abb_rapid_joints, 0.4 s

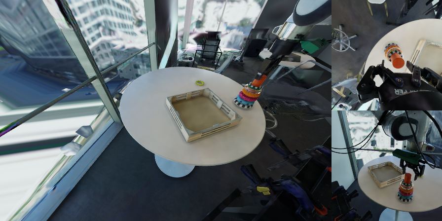R joints -12 17 -9 -119 5 136 -26, 547 -208 183, 0 0 -100, -6 100 0, 79. Camera 348 471 446, 61 -34 -72, -48 -88 1
MoveAbsJ [-11.6,17.4,-9.5,-118.9,4.8,135.6,-25.9], vmax, fine, tool0;
g_MoveTo 78.6;

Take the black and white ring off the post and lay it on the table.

MoveAbsJ [-11.4,19.5,-9.1,-120.7,5.6,139.6,-25.5], vmax, fine, tool0;
g_MoveTo 79.3;
